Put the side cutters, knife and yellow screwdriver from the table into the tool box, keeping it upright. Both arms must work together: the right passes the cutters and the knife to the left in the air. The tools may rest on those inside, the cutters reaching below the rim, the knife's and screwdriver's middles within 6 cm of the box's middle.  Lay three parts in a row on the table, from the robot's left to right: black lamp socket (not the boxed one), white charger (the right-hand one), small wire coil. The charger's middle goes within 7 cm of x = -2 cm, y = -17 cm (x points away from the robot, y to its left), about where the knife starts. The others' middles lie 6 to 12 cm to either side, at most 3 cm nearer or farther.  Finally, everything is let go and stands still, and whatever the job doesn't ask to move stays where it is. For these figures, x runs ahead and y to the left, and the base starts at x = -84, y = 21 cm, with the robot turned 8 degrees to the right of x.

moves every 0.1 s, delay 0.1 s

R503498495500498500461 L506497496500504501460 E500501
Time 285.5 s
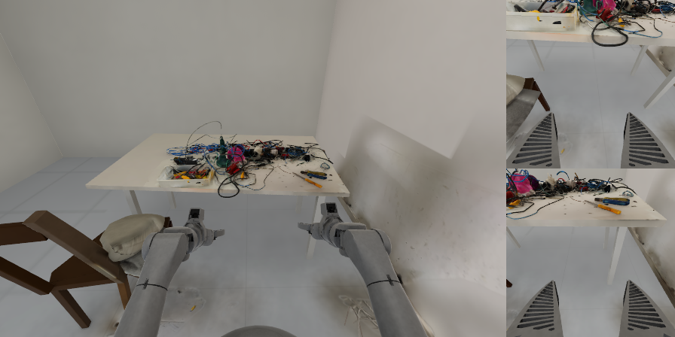C529 R564660414499563578600505497119e551600264 L449662410504568573600496497119e433600265 E500530

R506496490500497500460 L512493493500508503460
R512495480500495500480 L519488486500514506471
R516493474499493500505 L523485482500518507500
R521492466499491499500 L524483479500520508500
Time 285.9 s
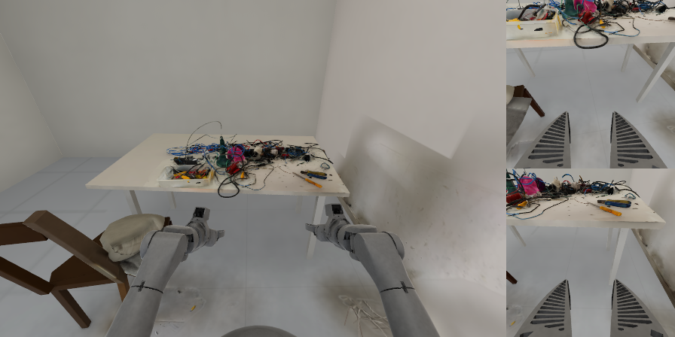C529 R566657409494562578600506503078e556601260 L457658407513568572598501482072e429599264 E500530

R523490462500489499500 L525482478500521509500
R525491459499489499500 L525482479500521509500
R525490460499489498500 L524481480500521509500
R523489460499489498500 L525479482501521509500
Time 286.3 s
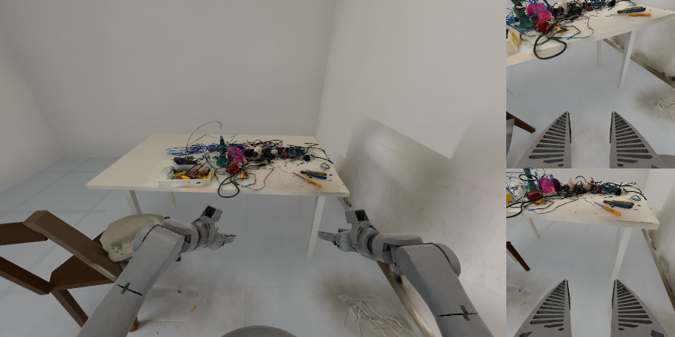C529 R574652395482562576598506518079e571601249 L471652397527570566588510453071e416594266 E500530

R523489460500488499500 L525478482501521509500
R522489461500488499500 L525478483501521509500
R522489460500488499500 L525477484502521509500
R520489460500488499500 L525477484502521509500
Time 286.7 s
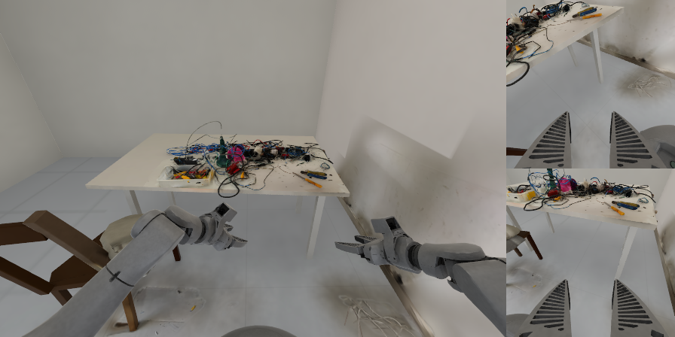C529 R585646378469562572593505536079e587596236 L486643387539574554564520426071e405583276 E500530

R520490460499488499500 L525476485501521509500
R521491460499488499500 L525474487502521509500
R522491460499488499500 L525473488503521508500
R521491459499489499500 L527473488503521508500
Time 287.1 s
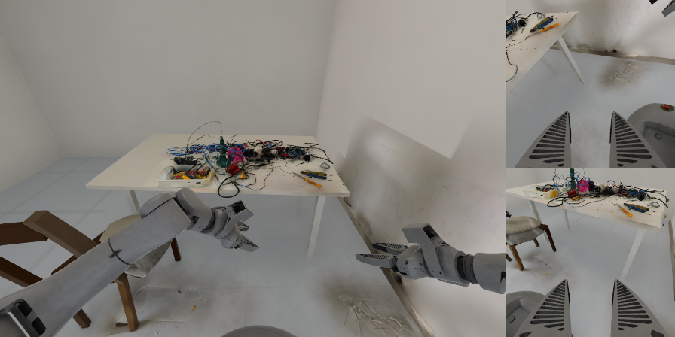C529 R592641364460563567587504549079e597590227 L498637378545579542539525411071e400573287 E500530

R521490460499489499500 L528472488503521508500
R520491460499488500500 L529471489503521508500
R521490461500488500500 L530471489503522507500
R519491466500490500500e521475486 L531470490502522507500
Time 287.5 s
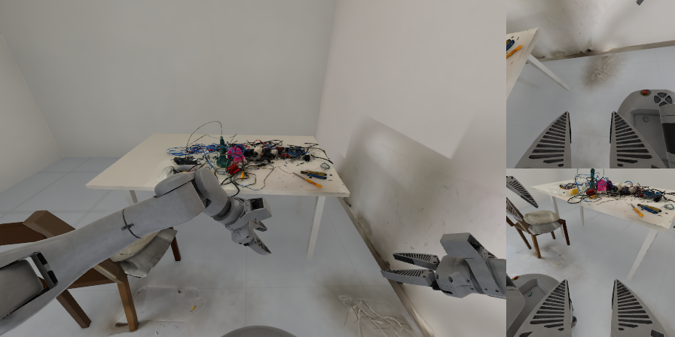C529 R600636348450563559578504562079e604582221 L510630369547584527506528404071e402561300 E500530

R517492470500492500500e522472487 L531472489502521507500
R514496476499493498500 L532472490503521507500
R509497482499495499500 L532474488503521507500e524458532
R505497492 L525478492502516505500e519460526
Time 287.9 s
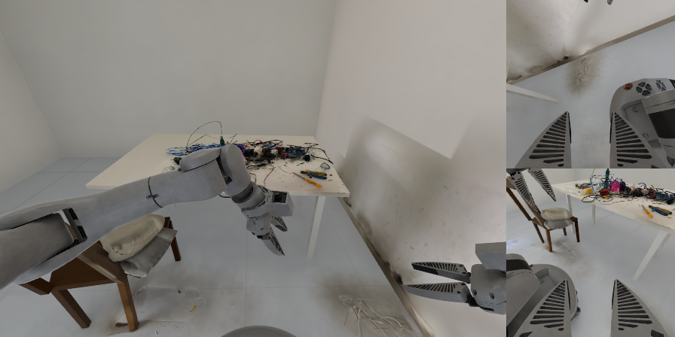C529 R606633337444564552570504571079e611573217 L525622359543590511470526408071e410548314 E500530

R502499498e512482494 L518479499503511503500
Re512482495 L509488501502506501500
R501503496 L504495500e503491503
Le501494502
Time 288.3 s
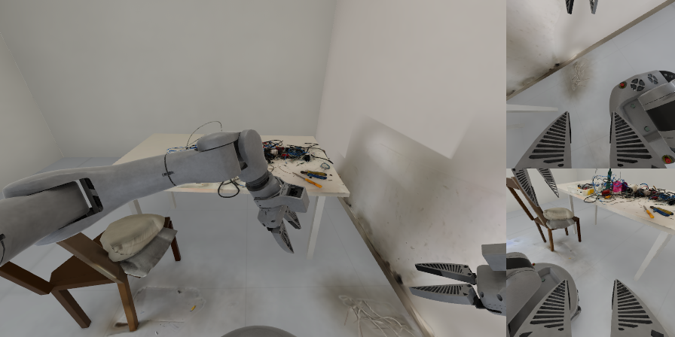C529 R607633336443564552570504571079e613570215 L529617359542590509461527412071e415539319 E500530

L500498503
hold
hold
B505498502
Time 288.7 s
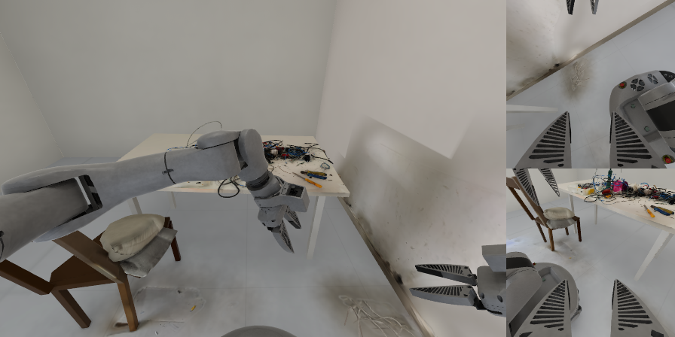C529 R607633336443564552570504571079e613570216 L529617359542590509460527412071e415538320 E500530

B509496504
B514494506
B518492507
B520491509
B521491509
B521490509
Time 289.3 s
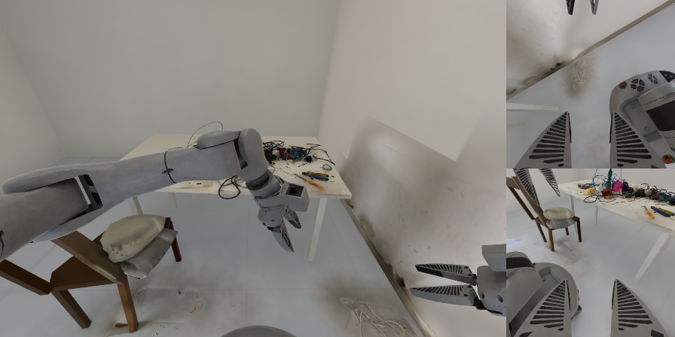C529 R606638334443564551569504572079e614575213 L528622356542590510461528412071e414543315 E500530

B521490509
B521490509
B521490509
B521490509
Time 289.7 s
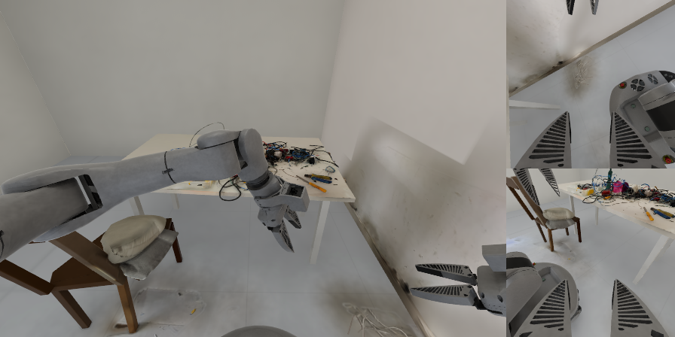C529 R610636339442564551568504573079e619573218 L532620360542590510462527412071e418541318 E500530

B521490509
B521490509
B521490509
B521490509
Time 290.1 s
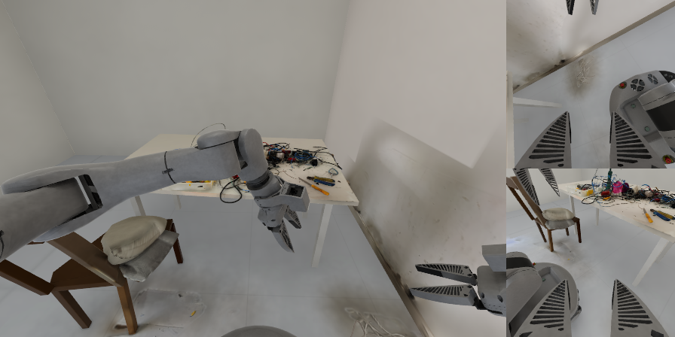C529 R607638341443564552570504572079e614574220 L530621364542590510461527412071e415543324 E500530

B521490509
B521490509
B521490510
B521490509
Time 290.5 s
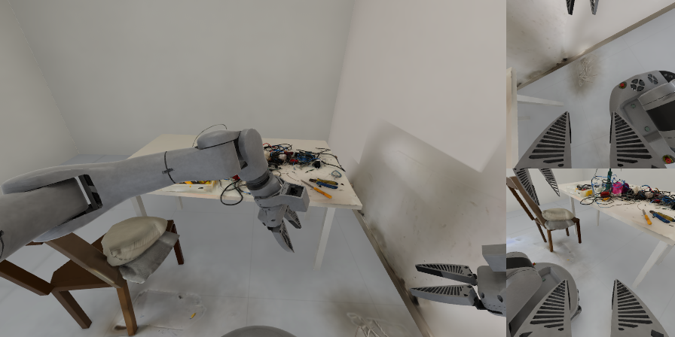C530 R609638337443564552569504572079e617575216 L531622359542590510461527412071e417543318 E500530

B521490509
B521490509
B521490509
B521490509
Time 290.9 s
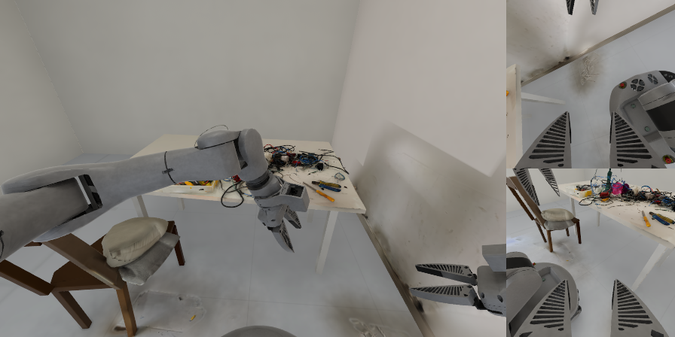C529 R610638336443564551569504572079e618575216 L532622358542590510461527412071e418543317 E500530

B521490510
B521490510
B521490509
B521490509
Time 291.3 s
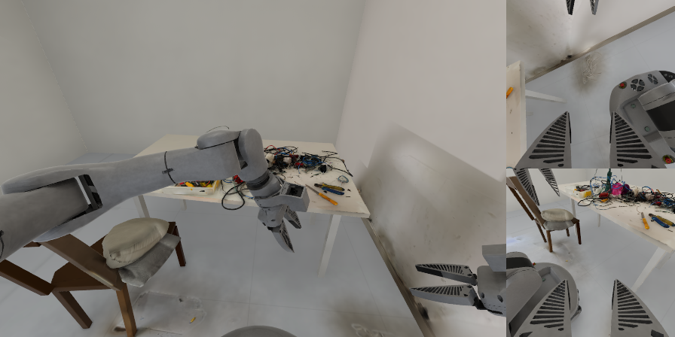C529 R611636338443564552569504572079e619573217 L534620360542590510461527412071e419541319 E500530

B521490509
B521490509
B521490509
B521490509
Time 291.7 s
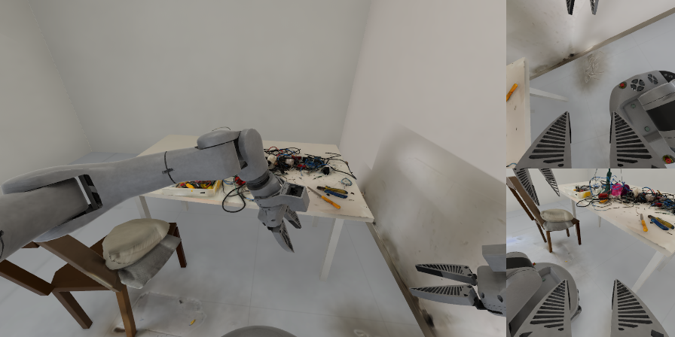C530 R610638336443564551569504572079e618574216 L532621358542590510462527412071e419543317 E500530

B521490509
B521490509
B521490509
B521490509
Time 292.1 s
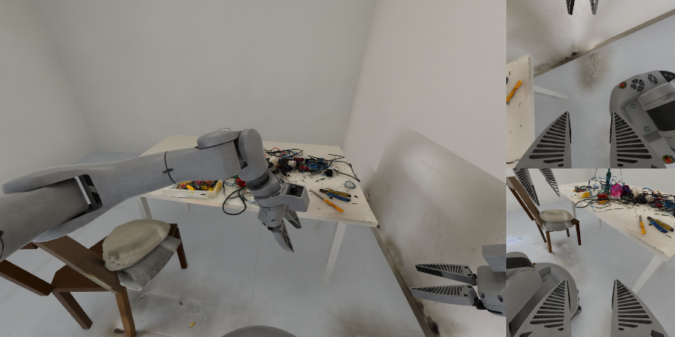C530 R609637338442564551568504573079e618573217 L531620359542590510462527412071e417542317 E500530

B521489509
B521489509
B521489509
B521490510
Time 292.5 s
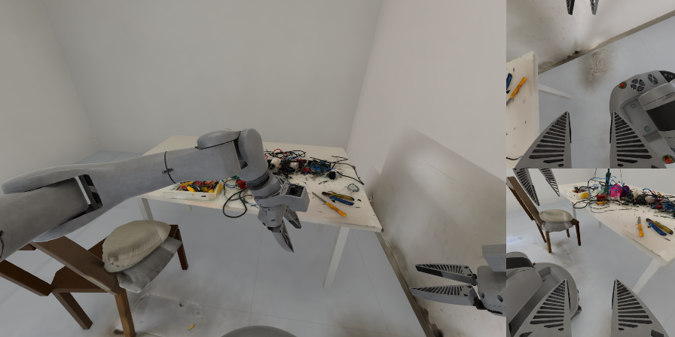C530 R609636338442564551569504572079e617572217 L531619359542590510462527412071e417541318 E500530

B521490510
B521490510
B521490509
B521490509
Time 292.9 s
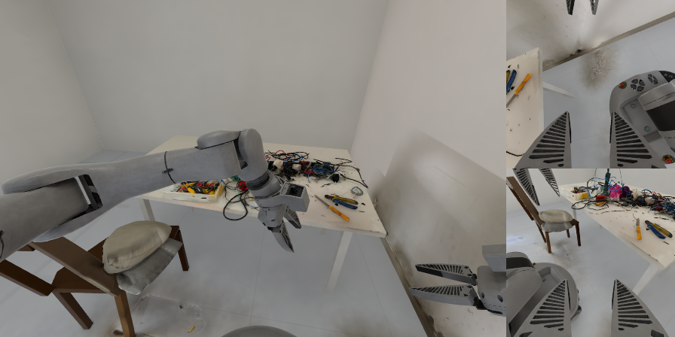C529 R610634338443564552569504572079e618571217 L533618361542590510461527412071e418539320 E500530

B520490509
B520490509
B520489509
B521489509
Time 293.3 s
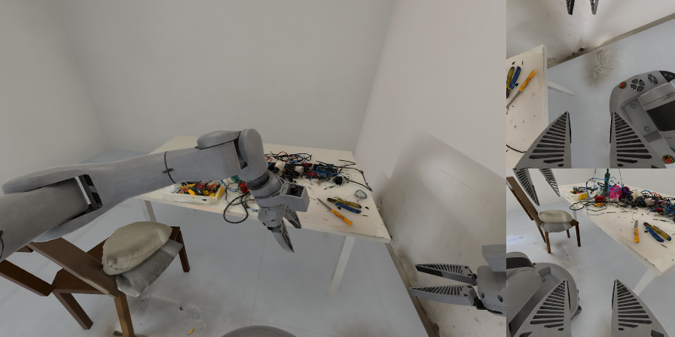C529 R607637338443564551569504572079e615573217 L529621360542590510462527412071e415542319 E500530

B521489509
B521490509
B521490509
B521490509
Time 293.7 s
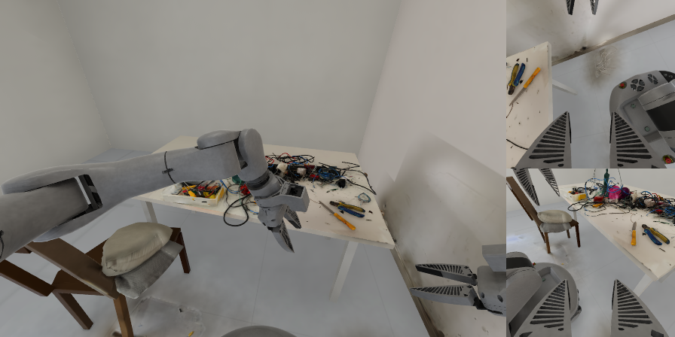C529 R613640336443564552569504572079e620577216 L535624359542590510461527412071e421546319 E500530

B521490509
B520489509
B520489509
B520489509
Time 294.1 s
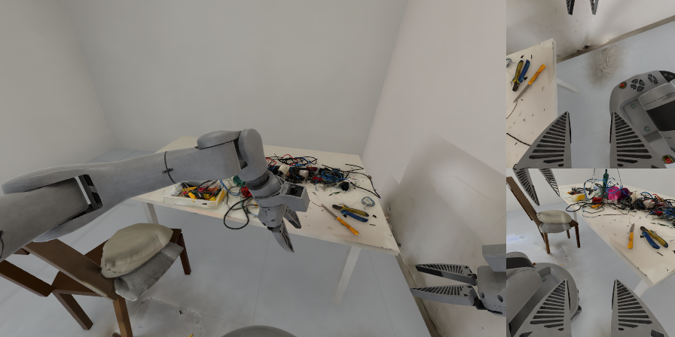C530 R608638335443564552569504572079e616575214 L530622357542590510461527412071e416543316 E500530

B521490509
B521490509
B521490509
B521490509
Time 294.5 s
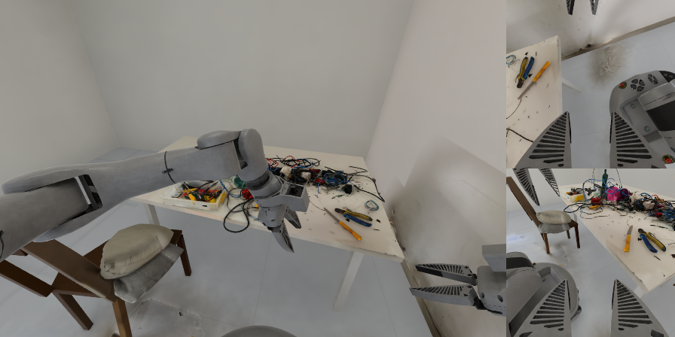C529 R612637334443564552569504572079e619573214 L534620357542590510461527412071e420542316 E500530

B520489509
B520489510
B520489509
B521490510
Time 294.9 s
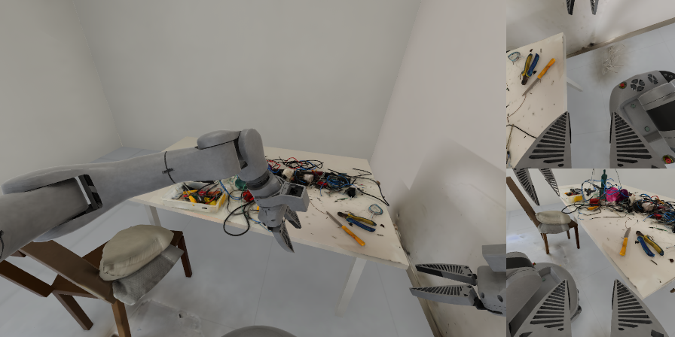C530 R605638336442564551569504572079e613575215 L527622358542590510462527412071e413543317 E500530

B521490509
B521490509
B521490509
B520489509
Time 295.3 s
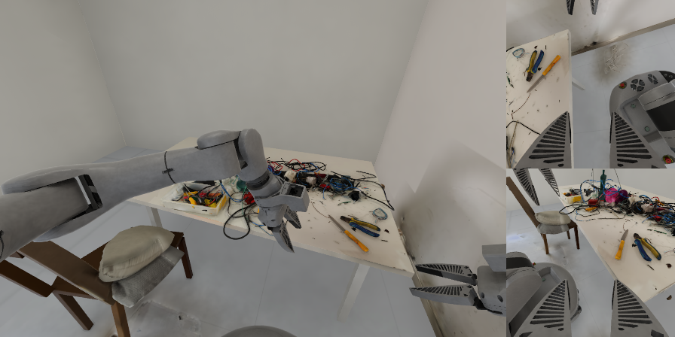C529 R606637341442564551569504572079e615574220 L528621362542590510462527412071e415542321 E500530

B520489509
B520489509
B520489509
B520490509
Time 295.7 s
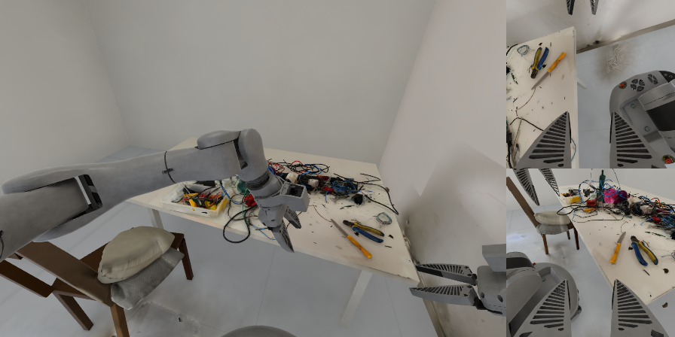C529 R608636338443564552570504572079e615573217 L531620361542590509460527412071e416541321 E500530

B521490510
B521490510
B521489509
B520489509
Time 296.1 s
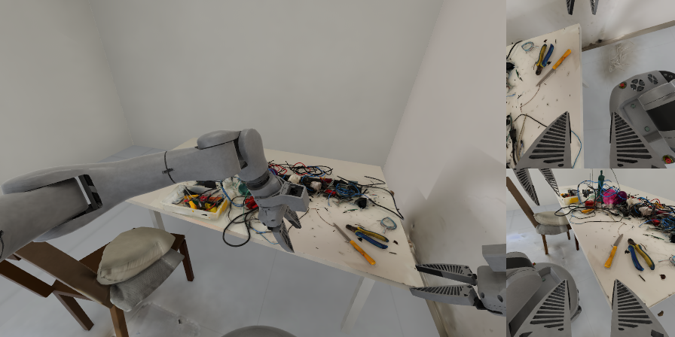C530 R611634336442564551569504573079e620570215 L533617357542590510462527412071e419539316 E500530

B520489509
B520489509
B520489509
B520490509
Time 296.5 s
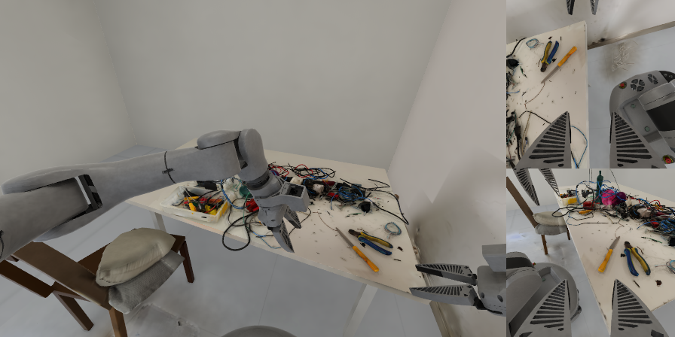C529 R611640337442564551569504572079e619576217 L533623359542590510462527412071e419545318 E500530

B520490509
B520490509
B520489509
B521489509
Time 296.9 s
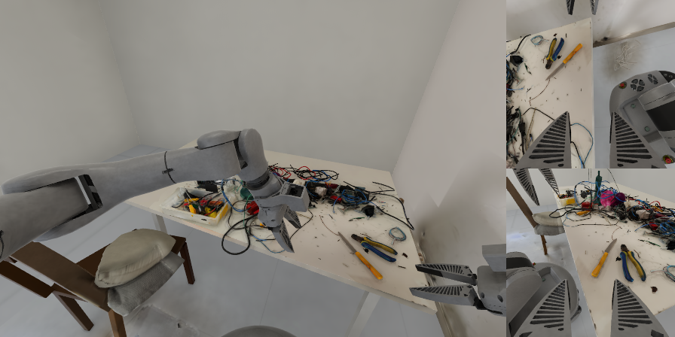C529 R612636336443564552570504571079e619573215 L534620359542590509460527412071e420541319 E500530

B521489509
B521489509
B520489509
B520489509
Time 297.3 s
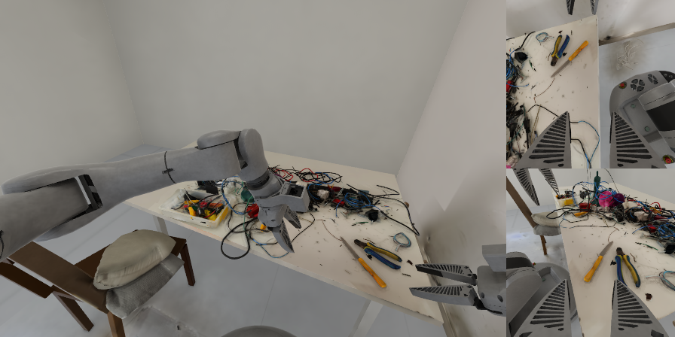C529 R609635332443564552569504572079e617572211 L532619354542590510461527412071e418540313 E500530

B520489509
B520490509
B520490509
B520490510
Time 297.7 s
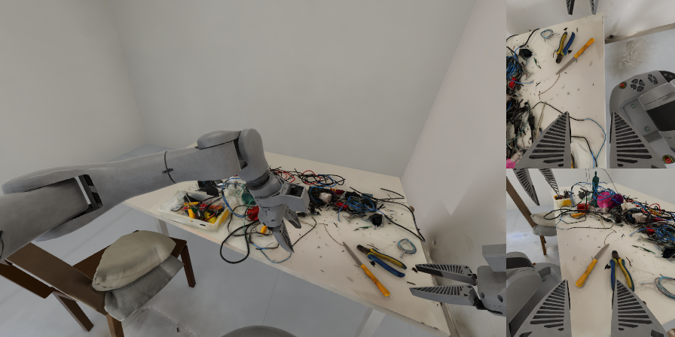C530 R610636335443564552570504572079e617573214 L533620357542590509461527412071e418541317 E500530

B520490510
B520490509
B520490509
B521490509
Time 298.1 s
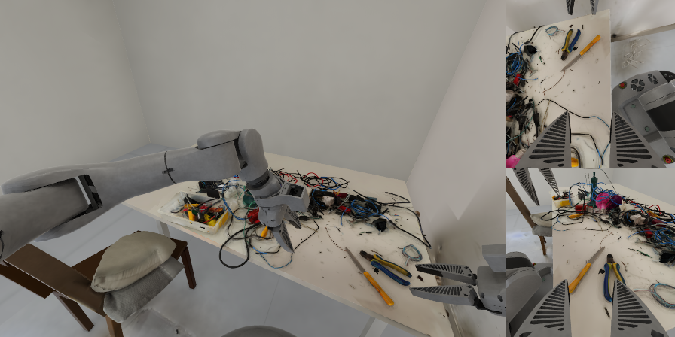C529 R608637336442564551569504573079e616574215 L530621358542590510462527412071e416542317 E500530

B521490509
B521490509
B521490509
B521490509
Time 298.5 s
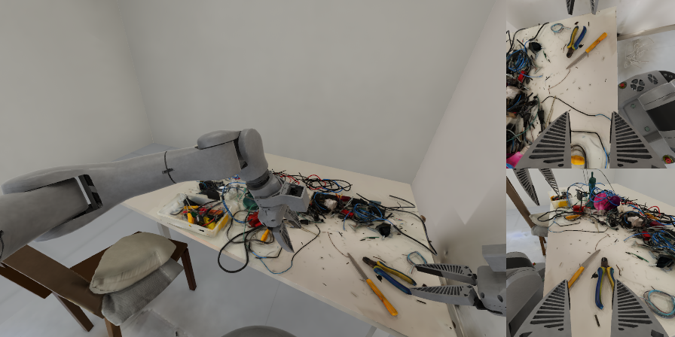C529 R608639337443564551569504572079e616575216 L530622358542590510461527412071e416544318 E500530

B521490509
B521491509
B521491509
B520491509
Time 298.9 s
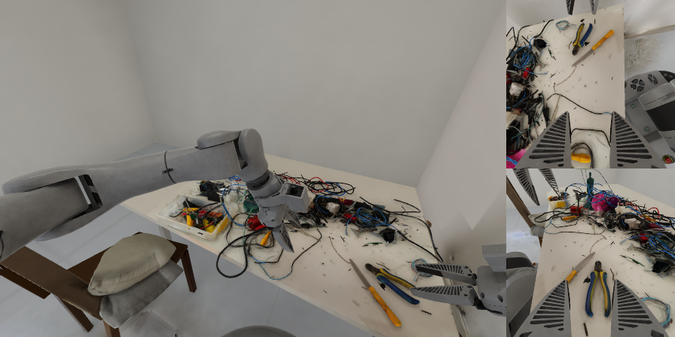C529 R610638335442564551568504573079e619574214 L532621357542590510462527412071e418543315 E500530

B516493507
B511495504
B507497502
hold
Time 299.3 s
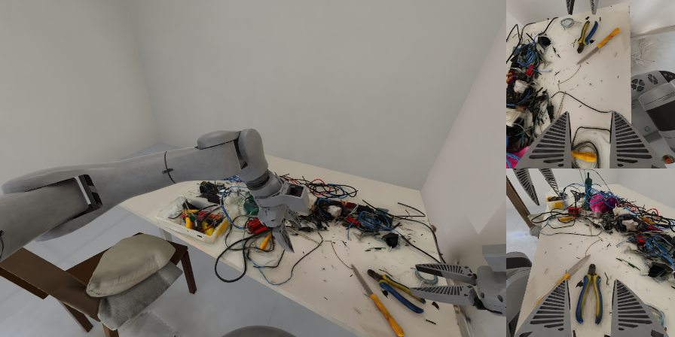C529 R612635339442564551568504573079e621571218 L533618360542590510462527411071e420540318 E500530

hold
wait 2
R496507502
R492514504500498500500
R492520504e505496506
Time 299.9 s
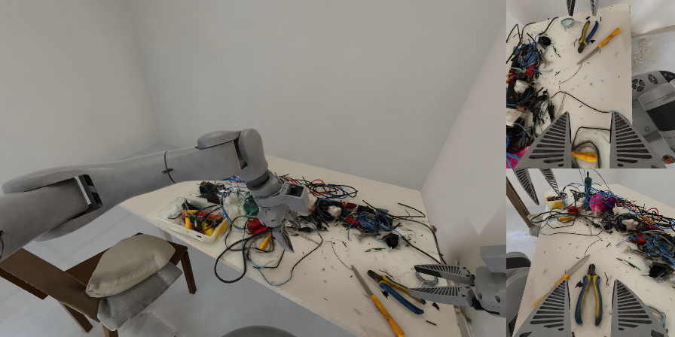C529 R610637339442564550568504573079e621571218 L533618360542590510462527411071e420540318 E500530

R495522505e506495506
R496522501
R498519501
R500509502
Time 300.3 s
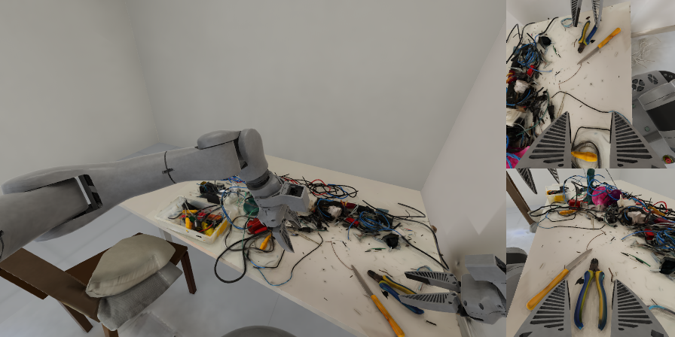C529 R608646340441564549567504574079e622571220 L533618360542590510462527411071e420540318 E500530

R501502502e503498504
Re504497503
hold
R498502499
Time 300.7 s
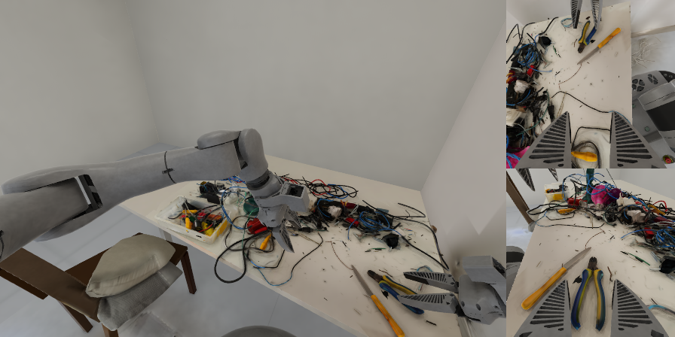C529 R608646341441564550567503574079e622571221 L533618360542590510462527411071e420540318 E500530

R498501500
hold
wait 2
R500502499
R501504499
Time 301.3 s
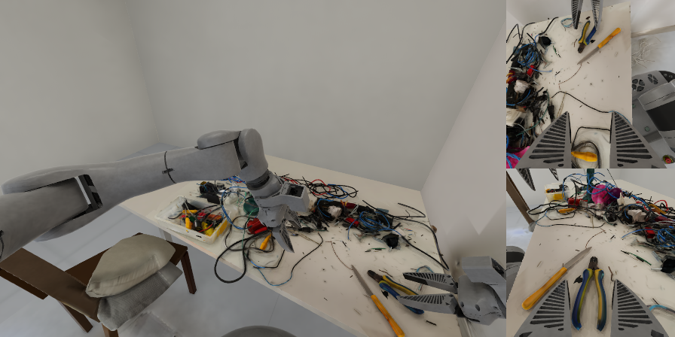C529 R608647340441564550567504574079e622571220 L533618360542590510462527411071e420540318 E500530

R501503499
R501503500e505494503
R501504500e506493503
R501504498
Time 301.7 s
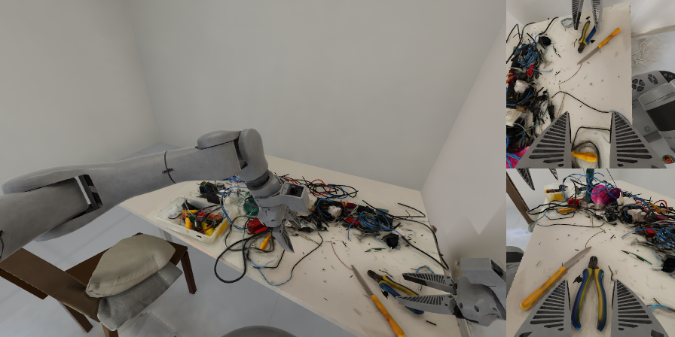C529 R608648340441564550567504574079e622570221 L533618360542590510462527411071e420540318 E500530

R501504498
R500505499
R501503500
R501502501
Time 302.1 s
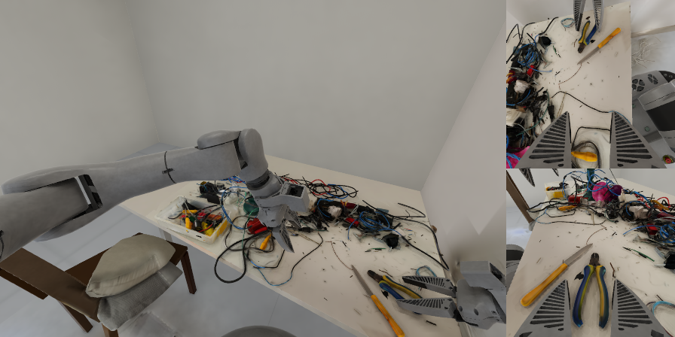C529 R608650340441564550567504574079e623570221 L533618360542590510462527411071e420540318 E500530

R501504501e504496504
R501503501e505495504
R501504499
R500505498
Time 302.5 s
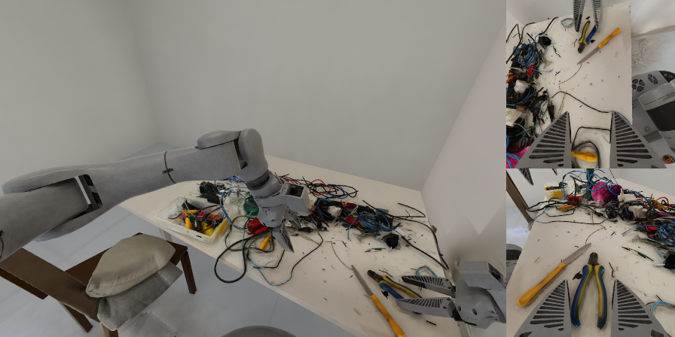C529 R608651340441564550567504574079e624569221 L533618360542590510462527411071e420540318 E500530

R501503500
R501503501
R501504501
R501503501
